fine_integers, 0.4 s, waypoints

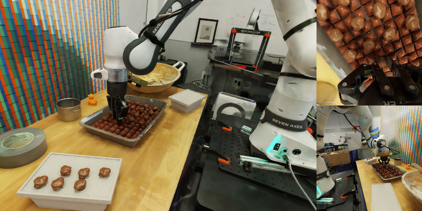R 566 167 39, -3 2 -100, -91 41 4, 23. Camera 194 665 417, 34 -83 -44, -90 -42 11
56635,16697,3938,17021,-26222,-526,2316

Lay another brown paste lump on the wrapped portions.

57302,16556,3946,17283,-26270,-50,2260
